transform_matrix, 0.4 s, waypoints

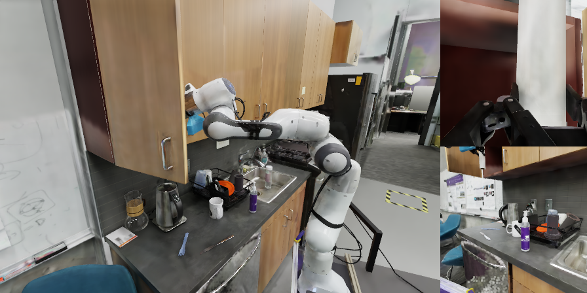R 681 99 792, 90 0 -43, 0 100 -1, 51. Camera 160 821 951, 31 -90 -30, -95 -33 0
matrix: -0.427 0.002 0.904 0.681 -0.006 1.000 -0.005 0.099 -0.904 -0.007 -0.427 0.792; gripper: 0.051

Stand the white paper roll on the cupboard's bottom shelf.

matrix: -0.436 0.009 0.900 0.782 -0.015 1.000 -0.017 0.100 -0.900 -0.020 -0.435 0.785; gripper: 0.011
